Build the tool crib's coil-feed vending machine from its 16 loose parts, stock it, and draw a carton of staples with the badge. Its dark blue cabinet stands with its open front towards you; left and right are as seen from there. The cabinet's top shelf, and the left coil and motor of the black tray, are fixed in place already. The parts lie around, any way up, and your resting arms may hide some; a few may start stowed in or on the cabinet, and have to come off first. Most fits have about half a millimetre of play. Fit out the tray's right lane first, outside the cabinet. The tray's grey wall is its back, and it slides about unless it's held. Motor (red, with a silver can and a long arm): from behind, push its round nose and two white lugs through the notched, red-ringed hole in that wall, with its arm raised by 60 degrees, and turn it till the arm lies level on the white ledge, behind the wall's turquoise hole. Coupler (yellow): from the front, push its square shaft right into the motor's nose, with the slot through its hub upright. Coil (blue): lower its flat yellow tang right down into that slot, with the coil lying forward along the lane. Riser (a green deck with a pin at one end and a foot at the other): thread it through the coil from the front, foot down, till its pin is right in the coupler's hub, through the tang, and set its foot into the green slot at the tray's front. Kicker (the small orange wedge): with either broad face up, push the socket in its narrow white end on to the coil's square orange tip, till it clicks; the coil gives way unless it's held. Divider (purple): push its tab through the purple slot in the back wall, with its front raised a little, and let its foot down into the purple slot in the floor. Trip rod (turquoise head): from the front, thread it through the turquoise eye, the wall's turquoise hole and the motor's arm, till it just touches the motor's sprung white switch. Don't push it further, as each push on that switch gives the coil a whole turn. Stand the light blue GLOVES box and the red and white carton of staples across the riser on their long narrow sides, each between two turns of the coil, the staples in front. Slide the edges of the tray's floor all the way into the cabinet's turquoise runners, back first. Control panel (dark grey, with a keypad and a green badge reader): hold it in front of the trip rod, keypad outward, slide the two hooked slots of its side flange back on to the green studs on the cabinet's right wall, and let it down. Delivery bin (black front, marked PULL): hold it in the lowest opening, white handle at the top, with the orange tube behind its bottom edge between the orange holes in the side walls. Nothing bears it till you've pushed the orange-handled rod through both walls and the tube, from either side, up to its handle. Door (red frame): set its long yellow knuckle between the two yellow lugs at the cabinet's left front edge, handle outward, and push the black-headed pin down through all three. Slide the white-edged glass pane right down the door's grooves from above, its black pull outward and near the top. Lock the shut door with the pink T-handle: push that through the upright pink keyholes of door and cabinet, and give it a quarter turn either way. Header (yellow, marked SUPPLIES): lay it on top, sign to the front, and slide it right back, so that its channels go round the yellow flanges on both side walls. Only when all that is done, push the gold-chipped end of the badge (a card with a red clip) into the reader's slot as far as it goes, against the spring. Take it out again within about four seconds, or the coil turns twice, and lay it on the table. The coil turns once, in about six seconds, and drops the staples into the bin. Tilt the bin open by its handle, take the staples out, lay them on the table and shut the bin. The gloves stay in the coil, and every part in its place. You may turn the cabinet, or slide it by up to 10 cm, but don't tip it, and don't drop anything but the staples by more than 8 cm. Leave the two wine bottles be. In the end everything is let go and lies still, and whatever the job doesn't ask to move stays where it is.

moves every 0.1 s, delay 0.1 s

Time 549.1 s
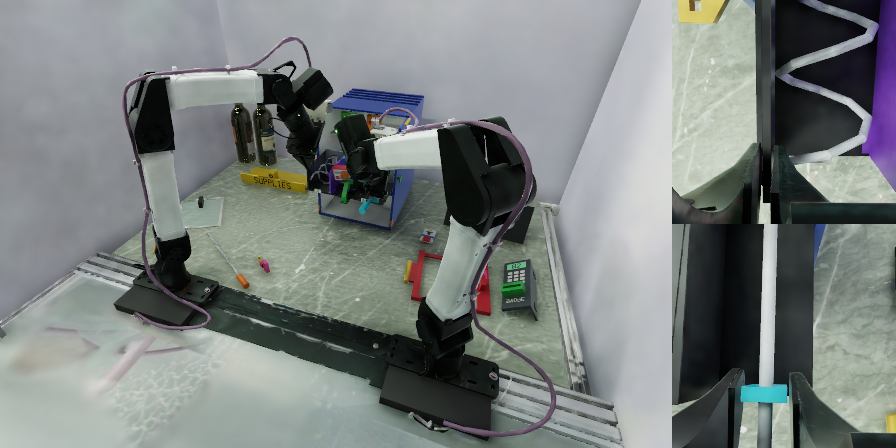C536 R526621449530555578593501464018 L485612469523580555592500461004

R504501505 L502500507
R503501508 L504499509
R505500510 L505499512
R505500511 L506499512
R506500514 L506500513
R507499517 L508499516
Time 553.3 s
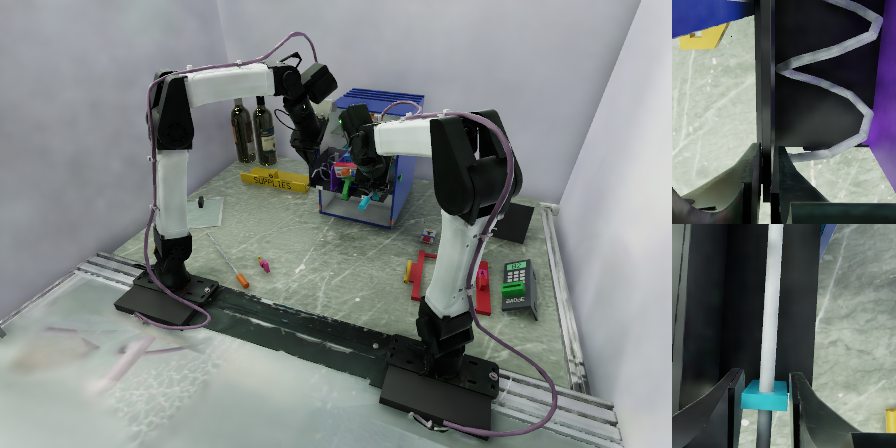C536 R527621453527564572594500465018 L487613473521586547591500459004

R508495520506501497490 L509497515505498496497
R508495519506501496490 L508497515505498496497
R508495519506501496490 L508497515505498496497
R508495519506501496490 L508497515505498496497
R508495519506501496490 L508497515505498496497
R508495519506501496490 L508497515505498496497
R508495517506500497490 L507498512505498496497
R507496515505500497490 L505498509504498497497
R506496513505500497490 L504498506504498497497
R506497511504499498490 L502498504503497498497
R505498509504499498490 L501498501503497498497
R505498507503498498490 L499499499503497498497
R505498507503498498490 L499499499503497499497
R504499505503498499490 L498499496502497499497
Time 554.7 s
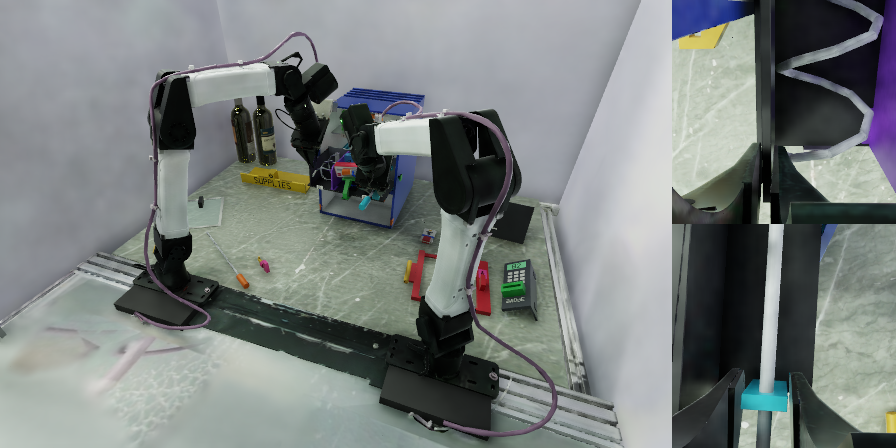C536 R527622453527564572594501465018 L487613474521586547591500459004

R504499503503498499490 L496499494502497499497
R504499503502498499490 L496499494502497500497
R504499503502498499490 L496499494502496500497
R504499503502498499490 L496499495501496500497
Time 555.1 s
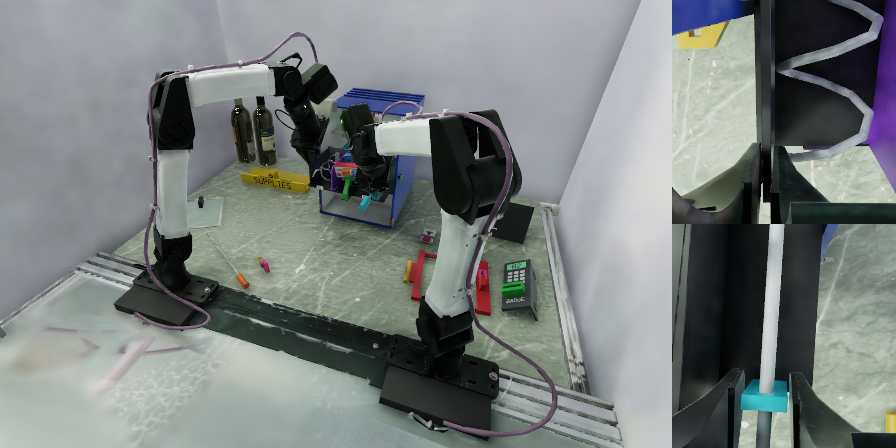C536 R527622453526564572594501465018 L487613474521586547591500459004

R504499503502498499490 L495499495501496500497
R504499503502498498490 L495499495501496500497
R504499503502498498490 L495499495501496500497
R504499503503498498490 L495499495501497500497
R504498503503498499490 L495499496501497500497
R503498502 L495498497
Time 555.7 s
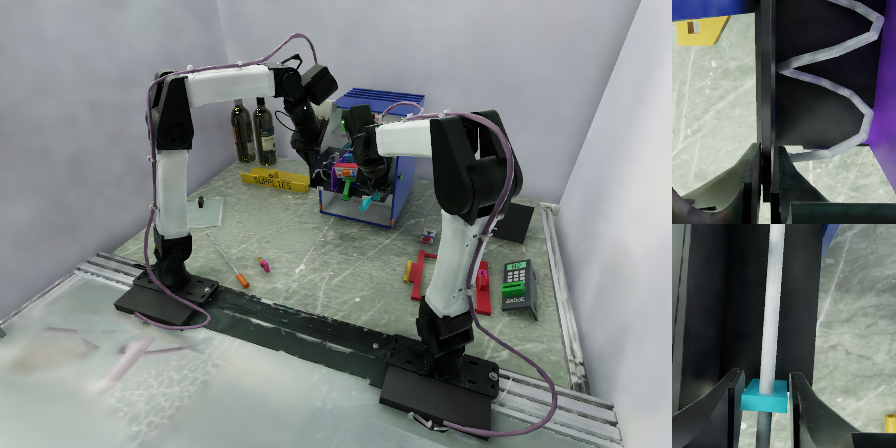C536 R527622454525564573594500467018 L487613473521585548592500460004

R502497501 L495497497
R501497501 L495497497
R501497500 L495497498
R501497500 L495497498
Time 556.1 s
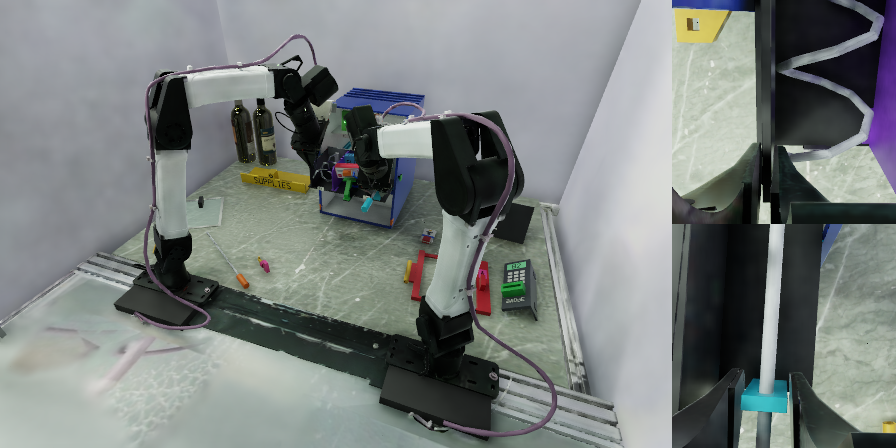C536 R528622454525563574595500468018 L487613473521585549592500461004

R501497500 L495497498
R501497500 L496497498
R501497500 L496497498
R501497500 L496497497
R501497500 L496498498
R501498501 L497497498
R501498501 L498497499
R501498501 L498497499
R501498501 L498497498
R501498501 L498497499
R500498501 L498497499
R500498501 L498497499
R501498501 L498497499
R502497503 L499497501
R503497505 L501497504
R503497505 L501497504
R504497508 L502497507
R505497510 L503496510
R505497510 L504496510
R505497512 L505496513
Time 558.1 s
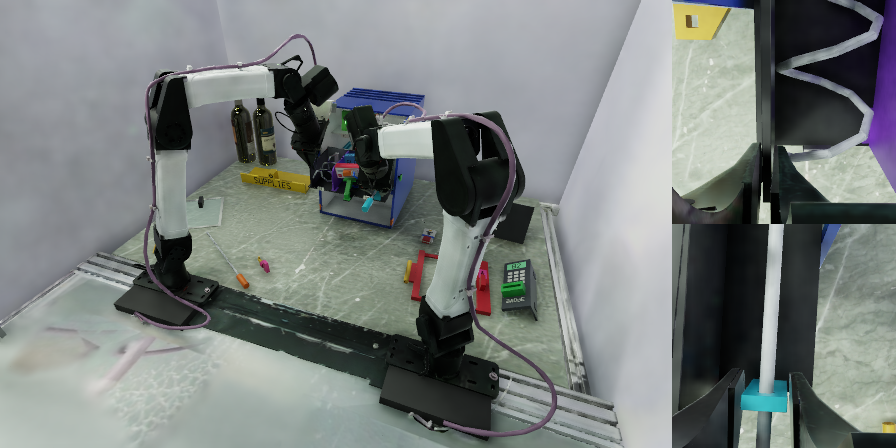C536 R528622454524563574595501468018 L487613473520585549592500462004

R506497514 L505497515
R506497514 L505497515
R506498515 L505499517
R507498517 L506499519
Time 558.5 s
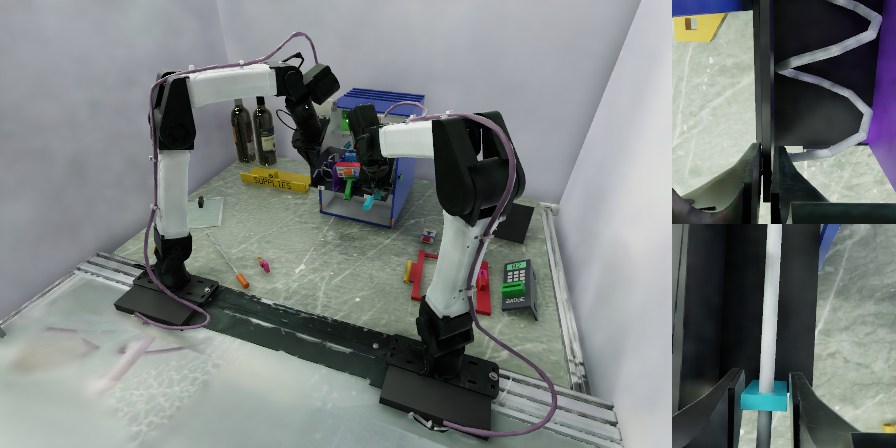C536 R528622454524563574595502468018 L487613473520586548592500462004

R507498518 L506499520
R507499517 L506499519
R507499517 L506500519
R506499517 L506500519503501499497
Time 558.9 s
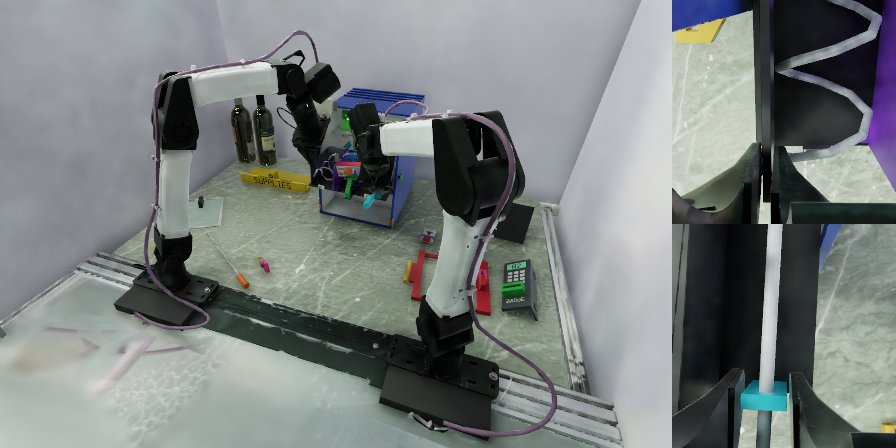C536 R528621454523564573595502468018 L487612473519586547593500462004

R500500500500500500490 L500500500500500500497
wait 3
R500501500 L499501501
R500501500500501499490 L499503501502501500497
R499502499500501498490 L499504502
R499502499501502497490 L499505502503501499497
R499502499501502498490 L499505502
R499502499 L499505502
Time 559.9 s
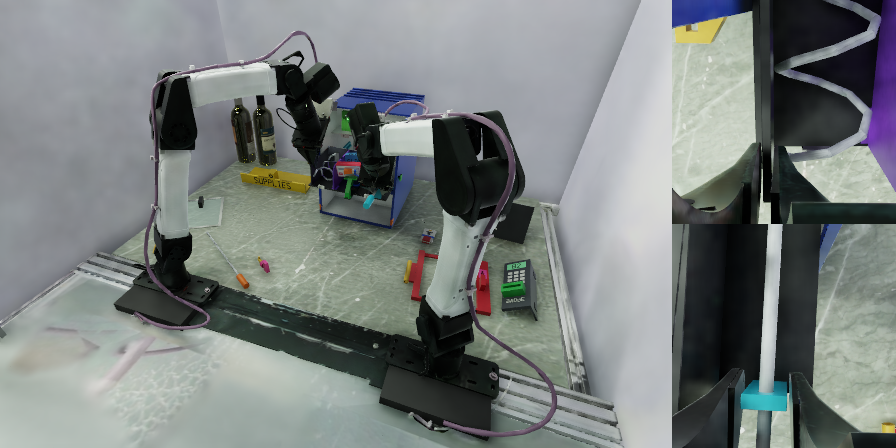C536 R528621454524564574595502468018 L487612473520586547592499462004

L499505502
R499502500 L499504502
L499504502
L500503503
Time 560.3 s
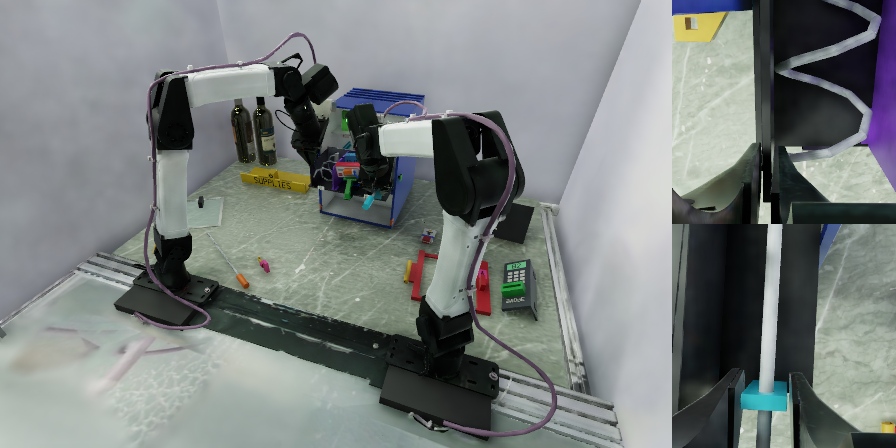C536 R528621454524563574595501468018 L487613473521585548592499462004

L500503503
L500503503
L500503503
L500502502
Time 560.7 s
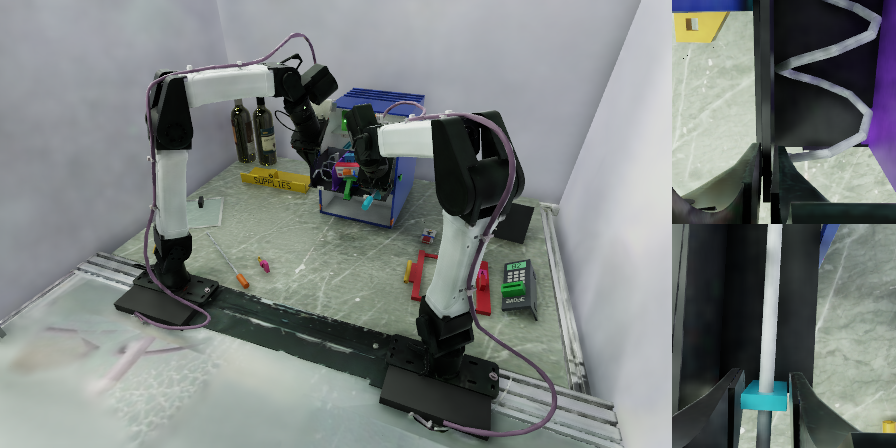C536 R528621454525563574594501467018 L487613473521585548592499461004

L500502502
L500502502
L500502501
L500502501
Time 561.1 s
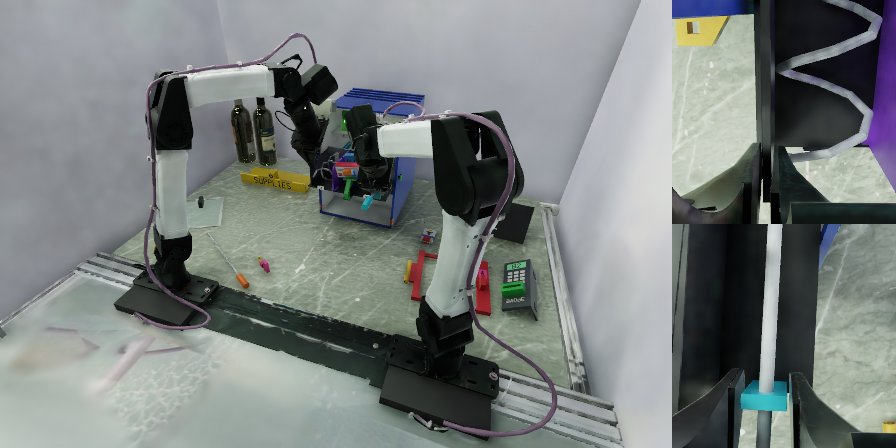C536 R528622454525563574594501467018 L487613473521585549592499461004

L500502501
L500502500
L500502500
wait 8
R501500502 L501501502
R502500503 L501501503
R502500505 L502501505
R503499506 L502501506
R503499507 L503501507
R503498507 L503500507
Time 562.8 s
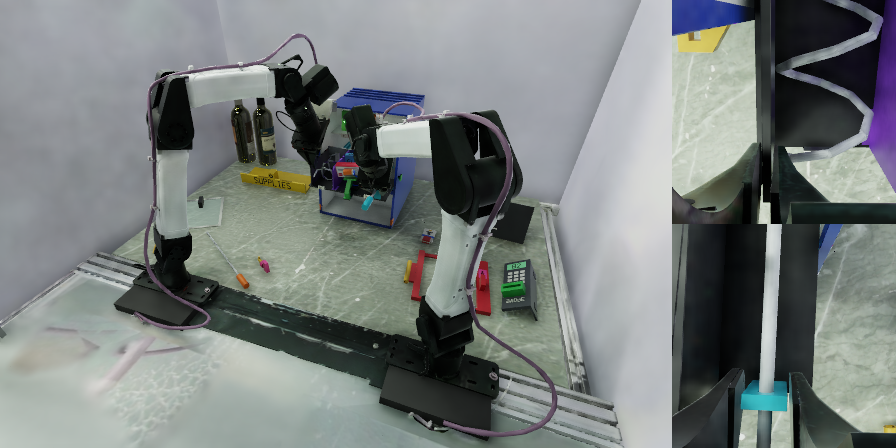C536 R528622455526562574594500466018 L487613474521584549592500461004

R504498508 L503500507
R504498507 L503500507
R503498506 L502500505
R502498504 L502500503
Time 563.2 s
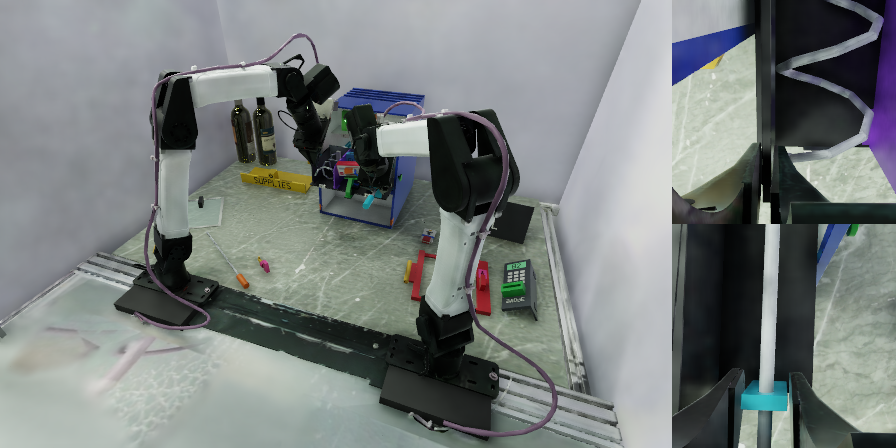C536 R529622457527561574594500465018 L488613476521584550592500461004

R501498502 L501500502
R501498502498498501490
R501498502498498501490
R500498501
hold
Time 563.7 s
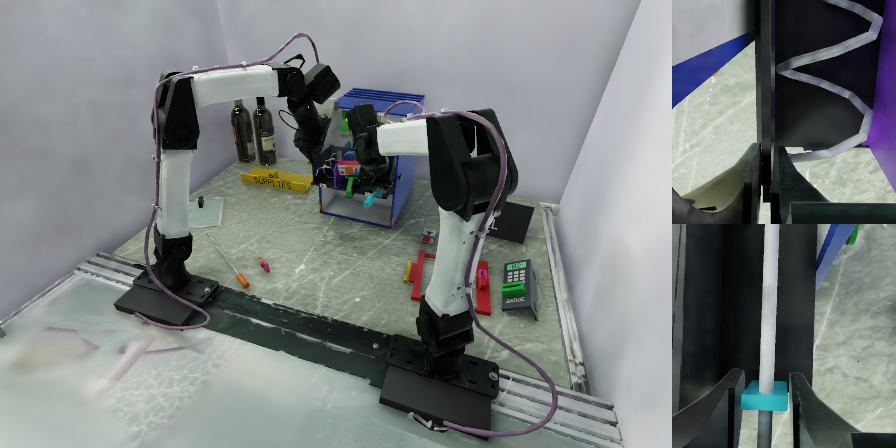C536 R529622458527562574594500465018 L489613477521584550592500461004

R499499499
R499499498
R498499498
R498499498
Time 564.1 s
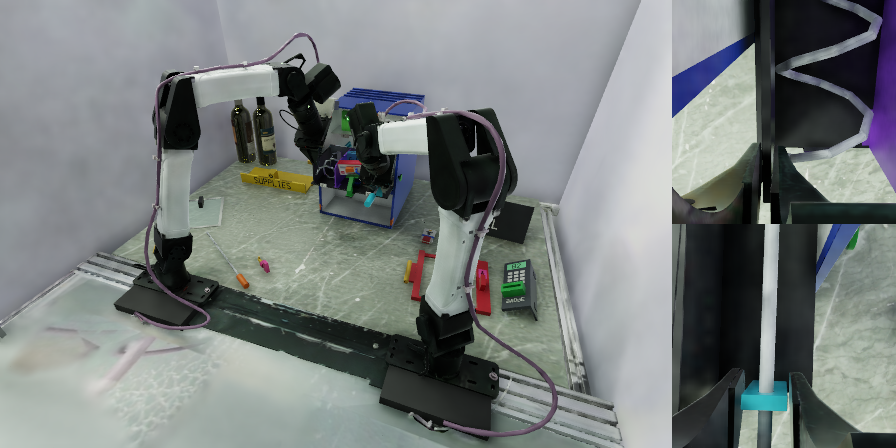C536 R530622458527562573594500466018 L489613477521584550592500461004

R499499498
R500500499500499500514 L499501499499501500514
R500500500500500499509 L499501499499501500509
R500500500500500499508 L499501499499501500508
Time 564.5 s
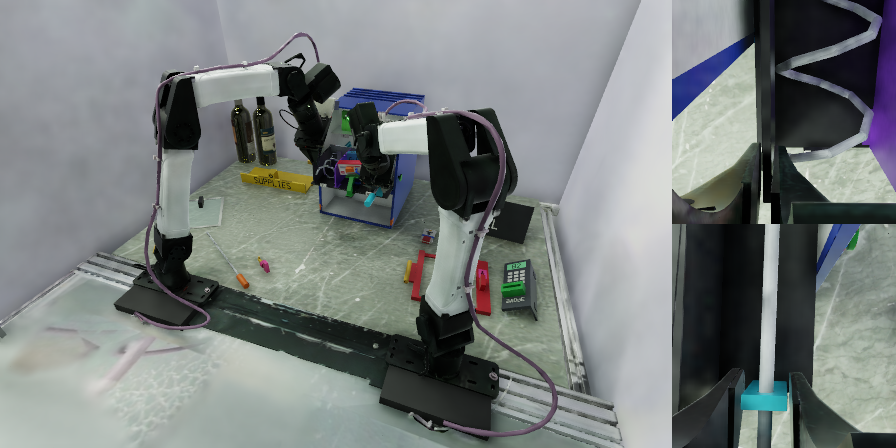C536 R530621458527562573594501466023 L488613477520585549592500461010

R497502498 L504498498
R495506496 L504498498
R495508495 L504498498
R495507495 L504498498
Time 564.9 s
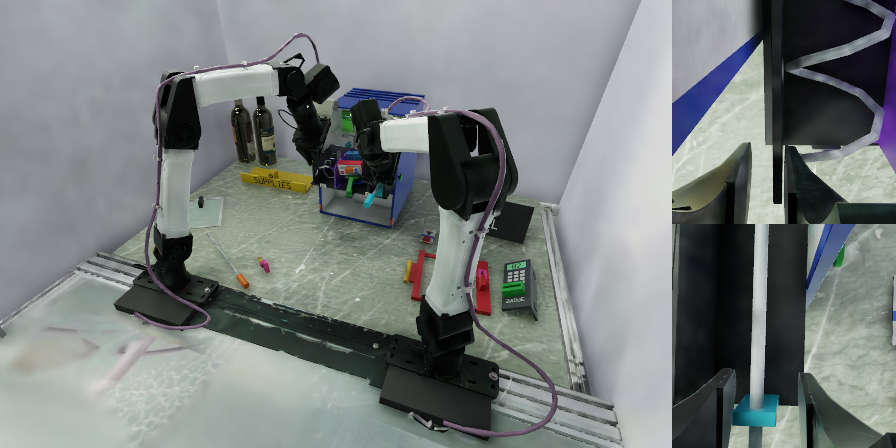C536 R531620459528561574593501464027 L487614477520585548592501460014

R497507496 L504498498
R497507496 L504498498
R497507496 L504498498
R498507496 L503498499
R498506497 L503498499
R499504498 L503498499
L503499499
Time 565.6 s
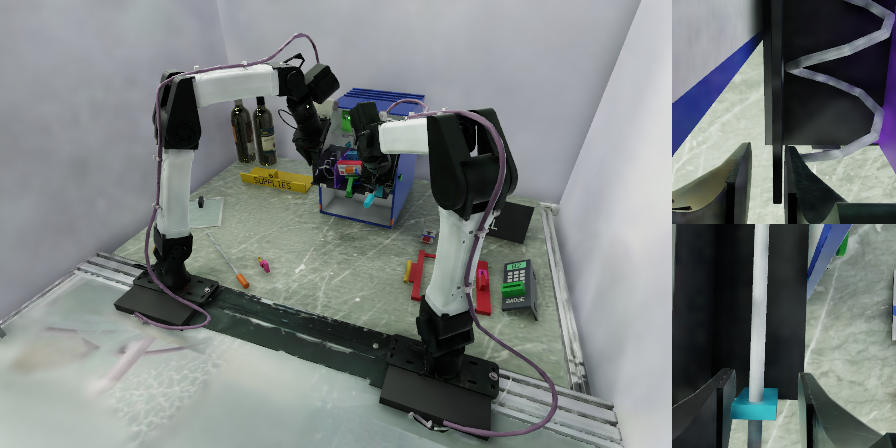C536 R531621458528562573594500465027 L487614477520585548592501461014

L502499500
L502499500
L502499500
L502499500
L502499500
L502498500
L502498501
L502498501
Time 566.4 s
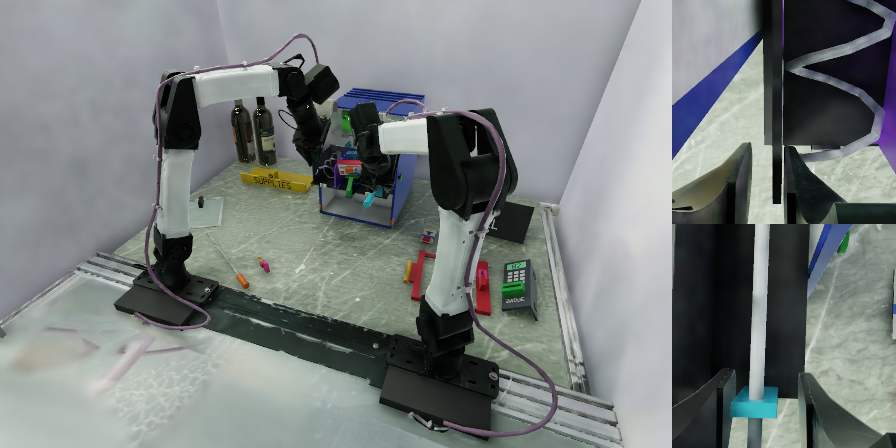C536 R531622458528562573594500465027 L487614477520585548592500461013

L502498501
L502498500
L501498500
hold
hold
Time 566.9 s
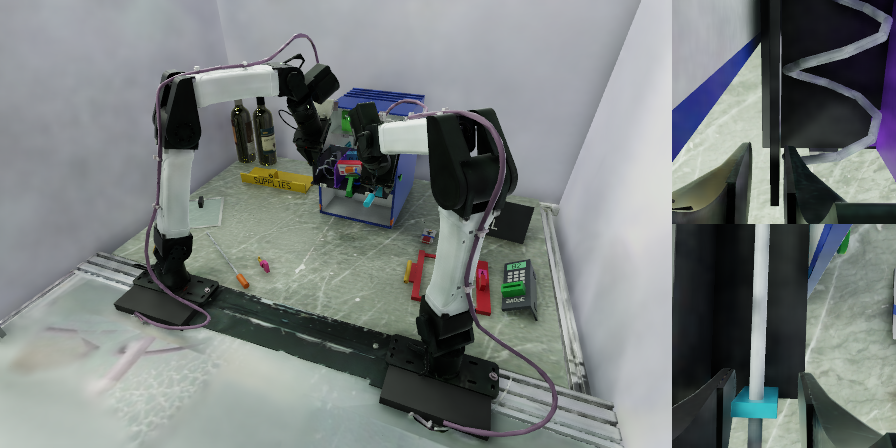C536 R531622458528562573594500465027 L488614478520585548592500461013

R497493493
R494485486500500501500
R492478479 L498489494
R494471474 L496479489
R504464477500502502500 L495469484
R511460480499503502500 L493460481502499499500
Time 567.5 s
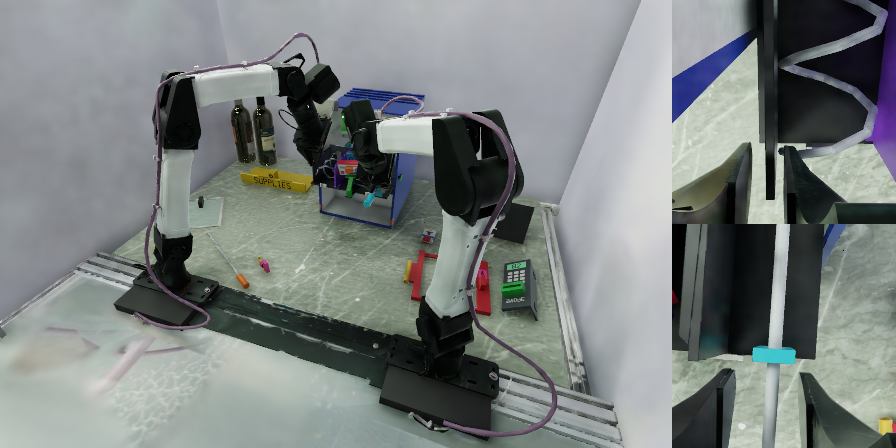C536 R527618453525563574595500468027 L488613476521585548592500460013

R521459479498503503500 L498465479507499494500
R527462474497502504500 L501475478511498491500
R528471474496501504500 L502486482511498491500
R529488471495500504500 L510494488513497489500
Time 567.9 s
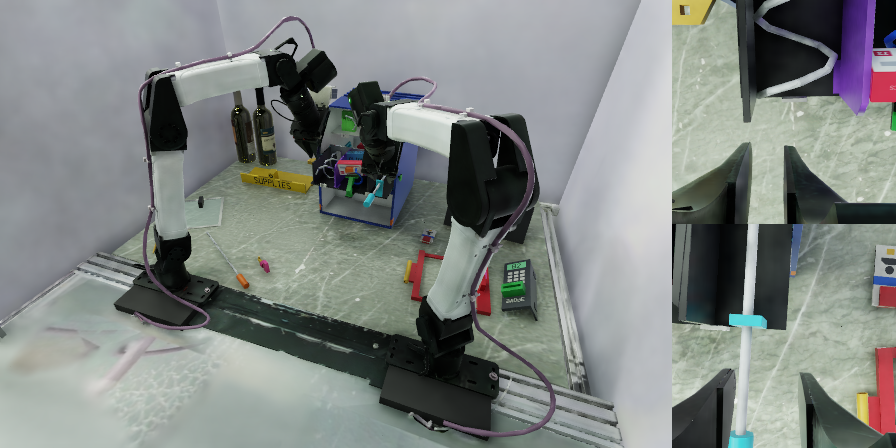C536 R531608447525563573594501467027 L488604468527581552591497458013

R527503471494498504500 L516499495514497487500
R525515470494497504500 L517502496514497487500
R518516477494497502500 L521502493517497484487
R507509488495497502500 L525500492520496480487
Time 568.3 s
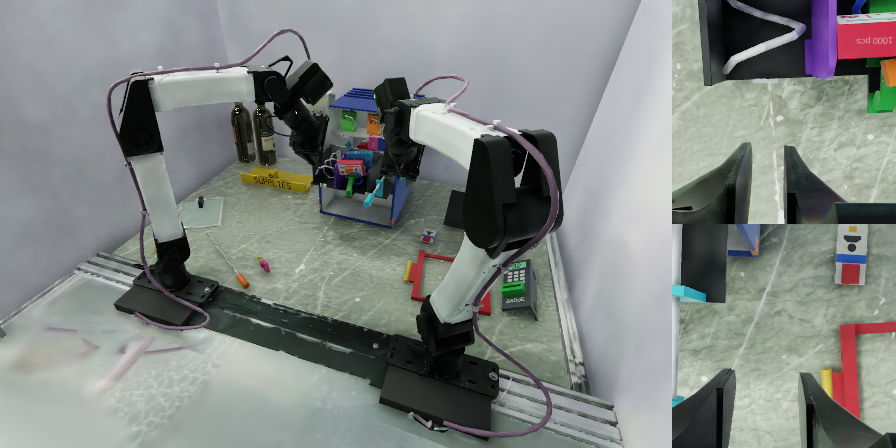C536 R540608439524566571594504465027 L491606462534573559590493457010

R500502497497497501500 L527504489522496477493
R500502498498498501500 L530505489523496475500
R501501498 L530505493523495474500
R501501498 L529503496522495474500
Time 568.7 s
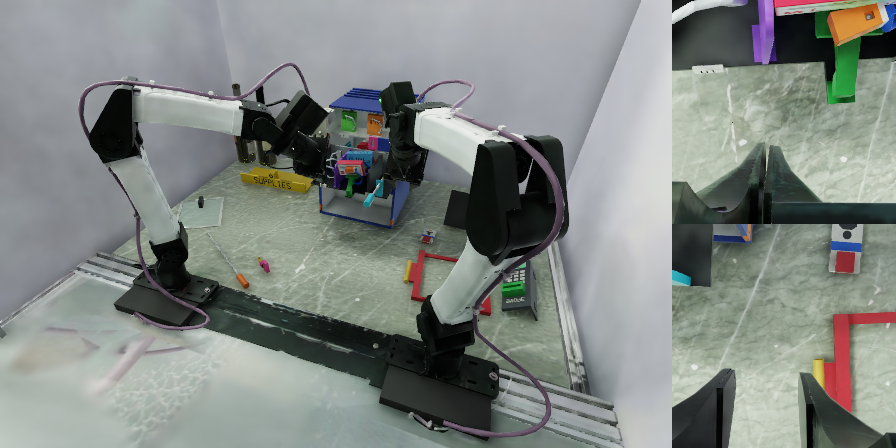C536 R541609438522567571594504467027 L496614454545556569587488453000

R502501498 L525497499519494477500
R502501498 L521492502516495480500
R502500499 L517491504513495483500
L513498504511496488500
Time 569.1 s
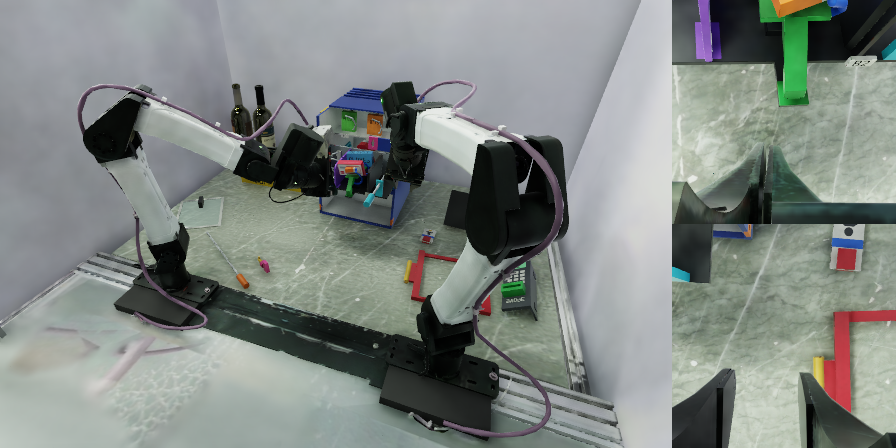C536 R541609437521568570595504468027 L501618450553536577585479451000

L510506503508496493500
L508508502507497496500
L507507502506497496500
R500498501 L505509502506498497500
